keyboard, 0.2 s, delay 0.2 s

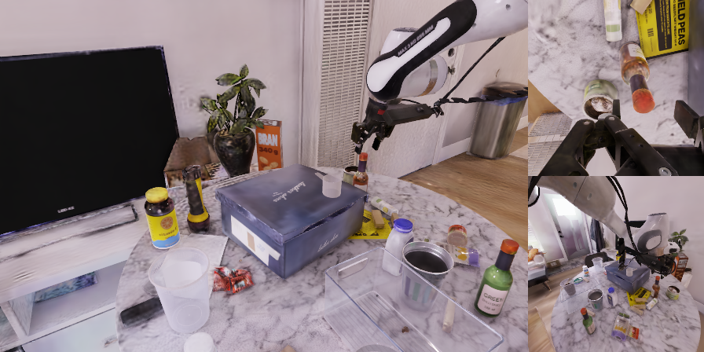R 300 379 918, -11 97 23, -91 -1 -42, 62. Camera 577, -1 45 89, 100 3 0

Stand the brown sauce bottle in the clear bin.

> f7 w1 x1
